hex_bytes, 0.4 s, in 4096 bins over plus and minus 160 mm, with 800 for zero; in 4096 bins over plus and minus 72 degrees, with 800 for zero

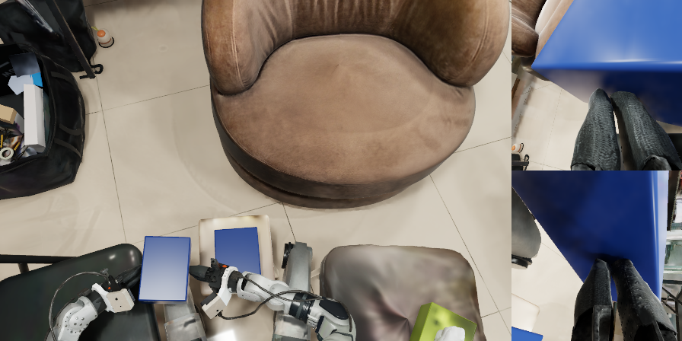R -138 1029 184, -90 35 27, -26 -91 31, 0. L -266 1018 182, 65 40 65, 34 62 -71, 0. Camera 1524, 1 92 40, 100 -1 0

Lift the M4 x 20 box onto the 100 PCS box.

4EA6A856C83170283AFFF93B875C587E08A97CCFFF
